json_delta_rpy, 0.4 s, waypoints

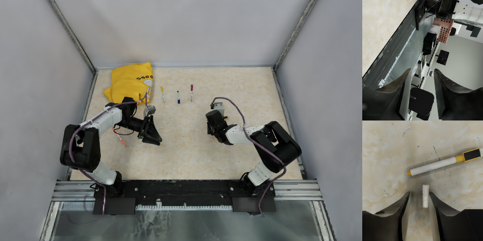R 313 -160 19, 70 2 -71, 3 -100 -1, 27. L 182 104 164, -21 -91 -36, 3 -37 93, 32. Camera -164 -20 961, 48 3 -87, 0 -100 -3

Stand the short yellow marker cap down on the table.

{"right": {"position": {"x": -5.7, "y": -7.0, "z": -6.8}, "rotation": {"roll": -0.8, "pitch": 1.6, "yaw": -0.3}, "grip": 0.00}, "left": {"position": {"x": -0.2, "y": -0.1, "z": -0.6}, "rotation": {"roll": 0.1, "pitch": 0.0, "yaw": -0.2}}}
